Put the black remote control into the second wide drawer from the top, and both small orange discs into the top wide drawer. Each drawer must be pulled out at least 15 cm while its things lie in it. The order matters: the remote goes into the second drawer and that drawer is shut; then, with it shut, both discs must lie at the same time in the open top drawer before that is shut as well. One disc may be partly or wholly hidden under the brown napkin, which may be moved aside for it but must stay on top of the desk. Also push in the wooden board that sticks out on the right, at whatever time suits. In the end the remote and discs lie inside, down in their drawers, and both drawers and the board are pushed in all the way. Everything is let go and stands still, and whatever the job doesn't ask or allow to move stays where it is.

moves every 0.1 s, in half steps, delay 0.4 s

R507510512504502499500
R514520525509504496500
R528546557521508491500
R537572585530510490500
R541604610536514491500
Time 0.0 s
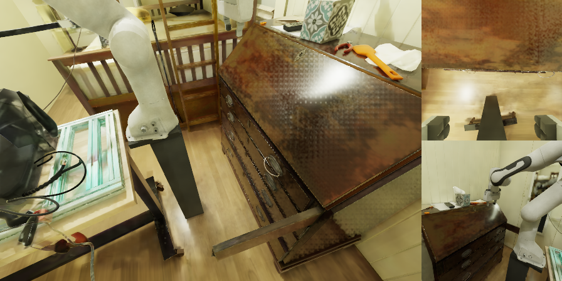C544 R514547423502600500531499405078e403464388

R540624623538516491500
R527646628532516496489
R513660626527514499489
R484674611509508506490
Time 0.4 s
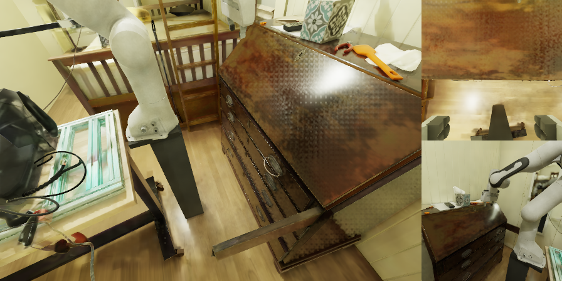C544 R520554435511598515527511404078e412461389

R461682595494504509495
R440676570480498510488
R430666556473496511500
R430646543469496509490
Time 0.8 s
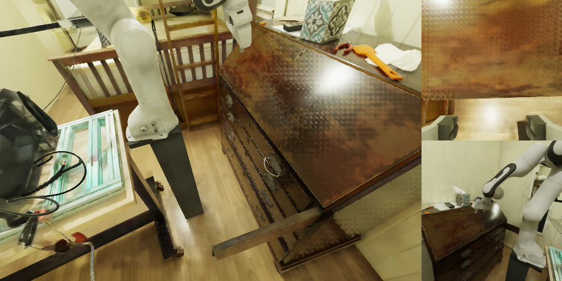C544 R520575454514595528521524405057e432458397

R431632535468494507500
R432628529466494505491
R431628525466494501500
R432642526464494495490
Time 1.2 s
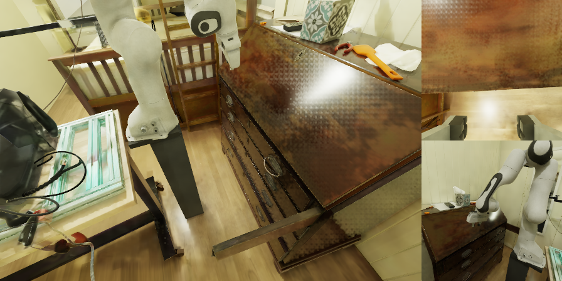C544 R509597461508599515523513404045e449460412

R435656530462492489500
R448674537463490478500
R463688543466488468505
R489696548472486456500
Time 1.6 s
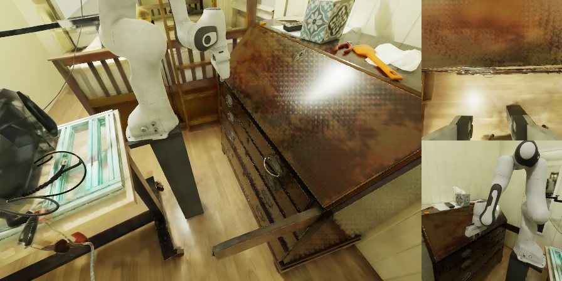C544 R497614465505600499527497404031e454468430

R509698551478486449500
R534692555487488440500
R549684558496488435500
R560668560502486436500
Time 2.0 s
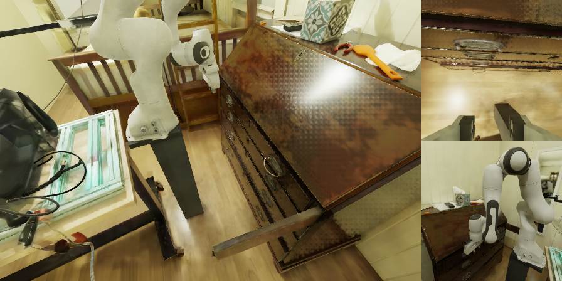C544 R488636471517597484530479407031e445487456

R563652560506486438500
R558620549508488448500
R550590540509490458500
R541556527507492472500
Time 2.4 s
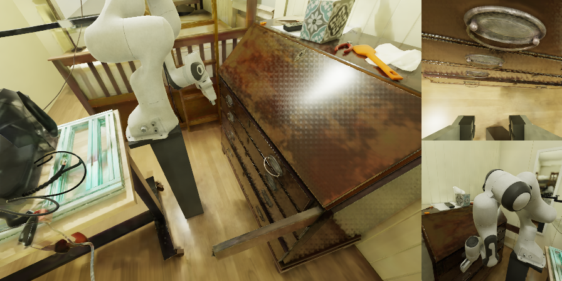C544 R491660478543589482527468409031e424518473

R531528517504494482500
R524510512504498489500
R516502508504500492500
R512498506504500495500
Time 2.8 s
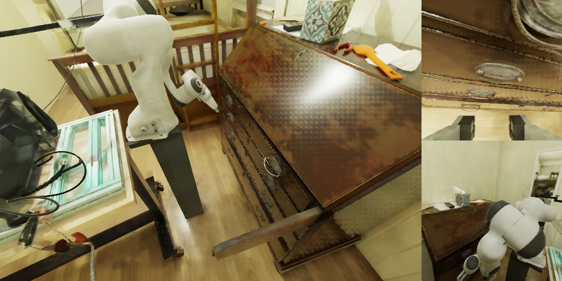C544 R495672483557581485526465410031e411539475

R508500501
R507502500
R503502498
hold
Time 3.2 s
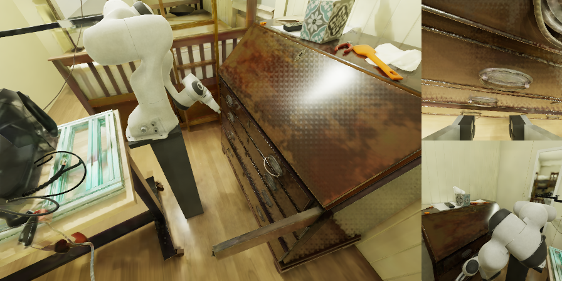C544 R497673484560579487526465410031e408545474

hold
hold
hold
hold
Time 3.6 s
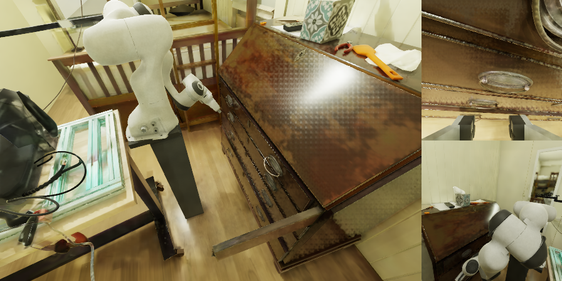C544 R498673484561578487525466410031e408546474

hold
hold
hold
hold
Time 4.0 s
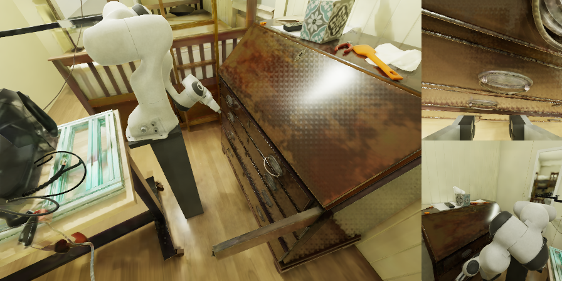C544 R498673484562578488526466410031e408548474

R507508502
R514516505
R531536511
R548556516
R563564520
R573566520
R568552516
R558538514
R541524511494498502500
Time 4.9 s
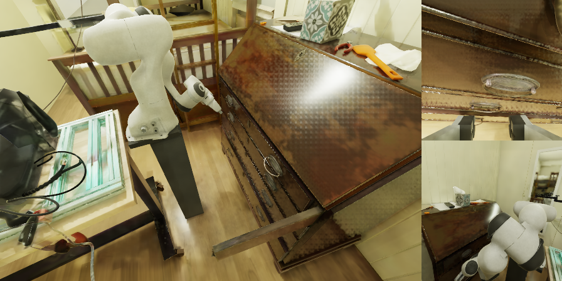C544 R502678486561578489525467409031e411551474

R527514509494498502500
R515510506492498503500
R508506504491498502500
R506506501491498502500
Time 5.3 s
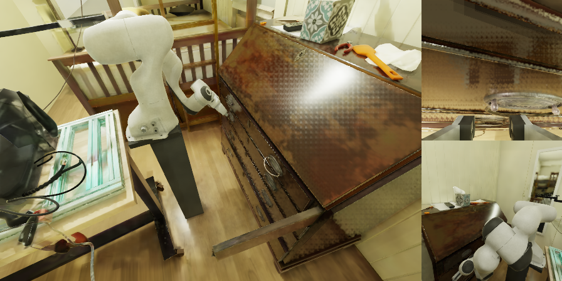C544 R510683488562578489524468408031e418557475

R504504499491498502500
R506504498491498502500
R506502498494498502500
R504502499
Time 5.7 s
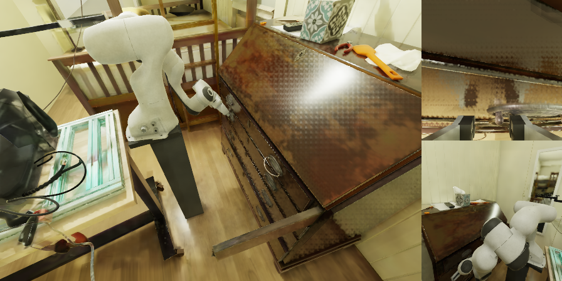C544 R511684489562578489524468408031e420558475

hold
hold
hold
hold
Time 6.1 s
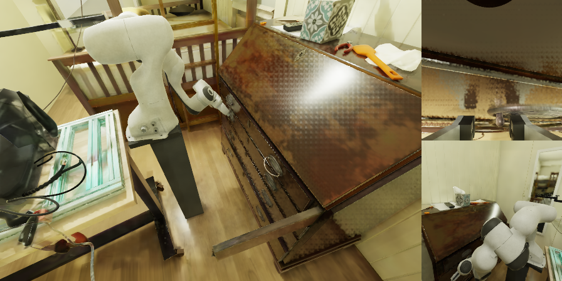C544 R512684489562578487525466409031e420559475

hold
R498500501500500500489
R498500501500500500489
R500500500500500500493
hold
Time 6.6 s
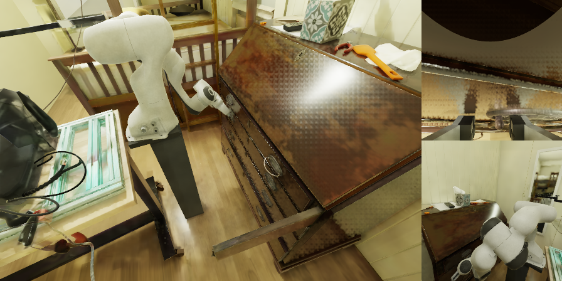C544 R512685489561578487525465410031e421559475

R500498500500500500494
hold
hold
R501498502
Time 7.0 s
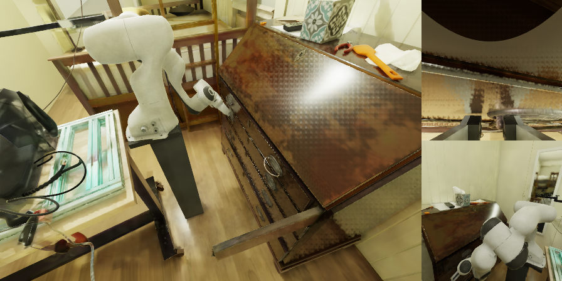C544 R512685489561578487525465410013e421559475

R501498502500500500495
R501498502500500500495
R501500502500500500491
R501500502500500500491
R501500502500500500491
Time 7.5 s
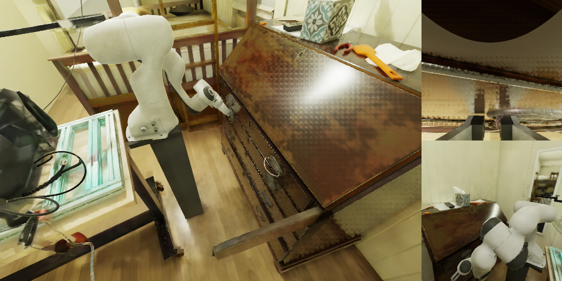C544 R513685489561578487525465410009e421559475

hold
hold
R494500499
R489500498
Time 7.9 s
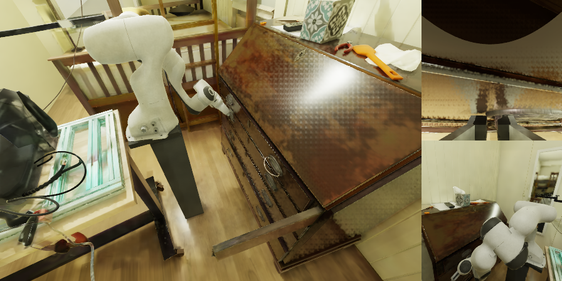C544 R512685489561578487525465410009e419558475

R461500492
R435500484
R394498473
R355498462
R326498454
R308498450
R303498449
R306498449
R311498450
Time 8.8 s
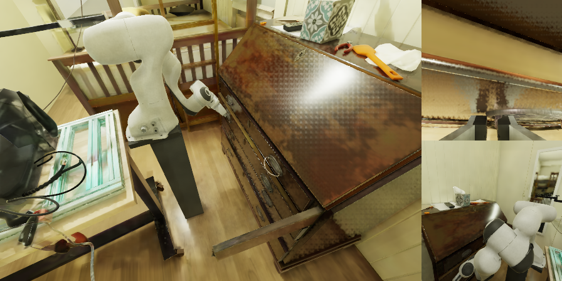C544 R503685486562577487526464410009e411558473

R315500452505504504491
R328500455505504504491
R339500459505504504491
R370500468505504504491
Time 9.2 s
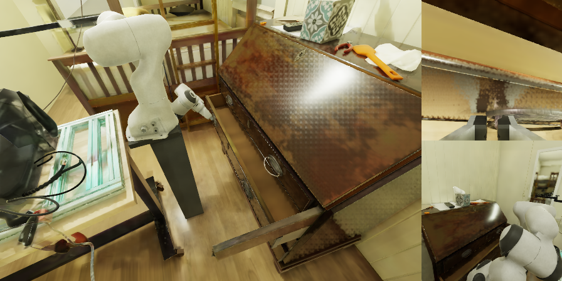C544 R476684478563577486526463411009e391554464

R396500476504502502491
R432500486506502501491
R461500495506504501491e483486485
R477500500507504502491e495490496
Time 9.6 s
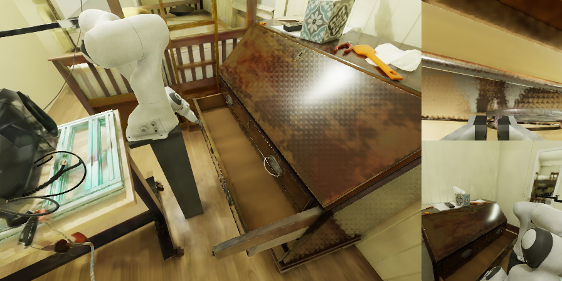C544 R457684473562577486526463411009e378551455

R486500501507504502491
R486500501507504502491
R486500501506504501491
R486500501
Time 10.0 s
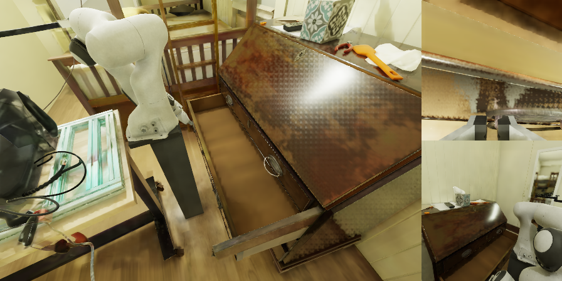C544 R452684471562577486526463411009e374549451

R486500501
R487500502
R487500502
R488500501
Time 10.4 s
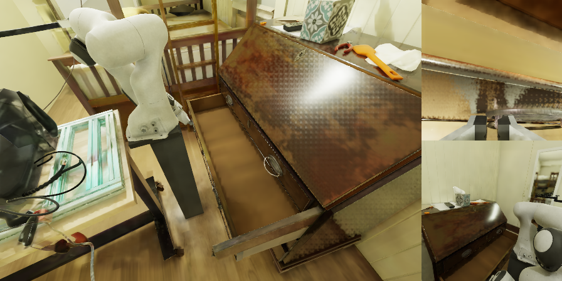C544 R452684471562577486524464410009e374549451

R488500501
R488500501
R488500501
R494500502502498503527
R501500502502498503527
R501490502502500503525
R506482495
R507456492
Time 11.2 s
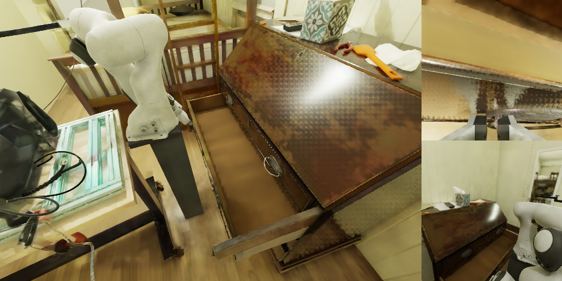C544 R451684471562577486524464410010e374548451

R504432489
R490394487501500502500
R475366487503500508500
R496340488511498517510
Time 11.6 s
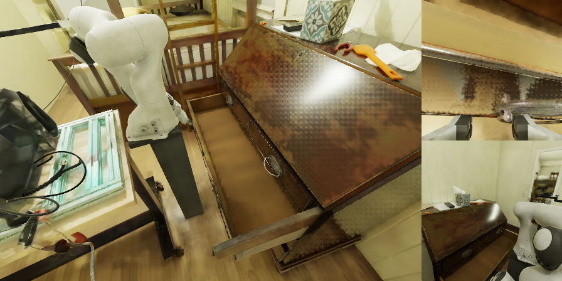C544 R449684473560579488525467409034e374545452

R523324490516498528510
R580328492519500531513
R622338495517504532507
R652352498515504529510
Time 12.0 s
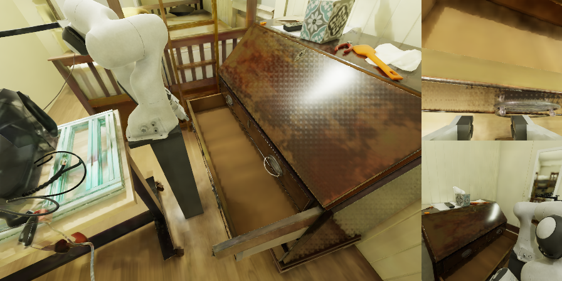C544 R445672476557582491526472407039e377533454

R661364501514504525506
R657372501511502522509
R647378499512500519505
R638380500509500516507
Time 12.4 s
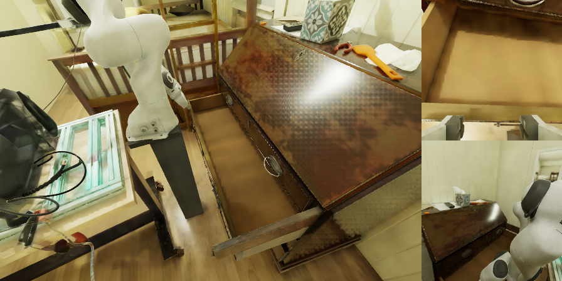C544 R457650479544590502528488405052e395511461

R634382498510498513505
R632382495507498510508
R631384494504500509505
R629384495502500509507
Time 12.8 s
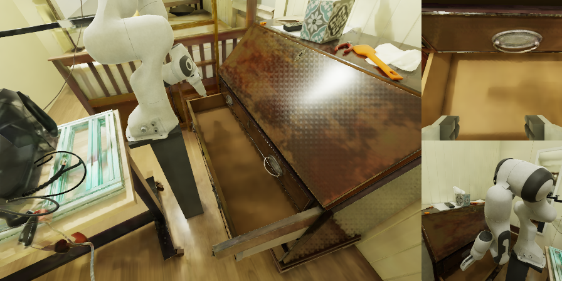C544 R485631484535593510526500403062e429490461

R633384500500500507500
R633380500501500504506
R630380499
R624382501498500501500
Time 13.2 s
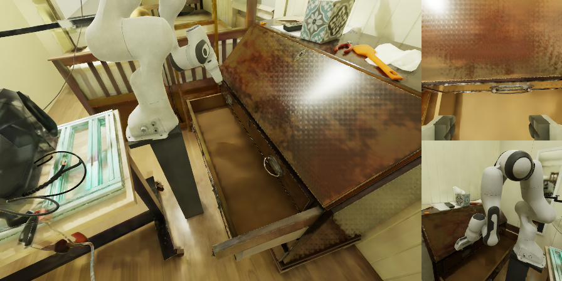C544 R507613485533593515524507403070e447476447

R620384502e514466419
R617384502494500499500
R614386501494502499500
R611388504493502498500
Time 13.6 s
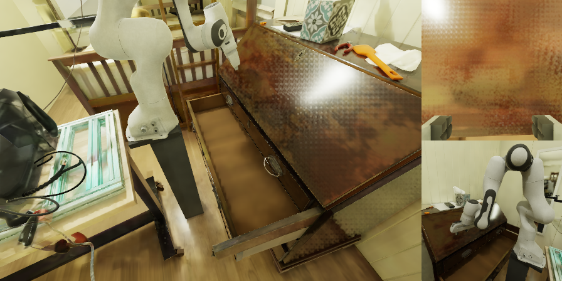C544 R529594487534593517522510403073e455467432

R612390502493504498500
R614388498492504496500
R616388500491506494500
R613398500490506490500
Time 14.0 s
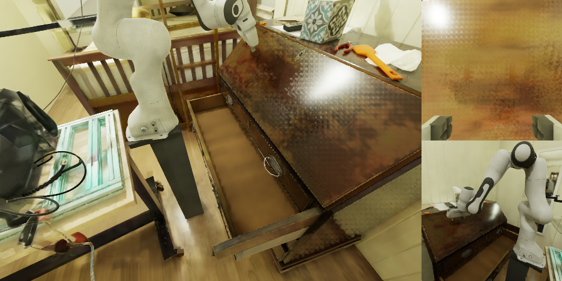C544 R548573487538591516520509402073e456464422

R608408500489506488500
R587448502487504490500
R571484504484504489500
R543516507484502495500
